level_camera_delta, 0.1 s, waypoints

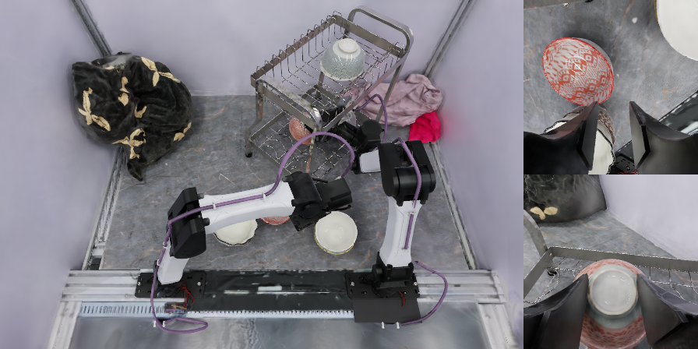R 141 798 664, -81 -16 56, 56 0 83, 50. L 69 820 336, 9 93 35, 47 28 -84, 31. Camera 954, -3 87 50, 100 3 0

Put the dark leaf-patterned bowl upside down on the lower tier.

R502503502498501501459 L501500499501500500501
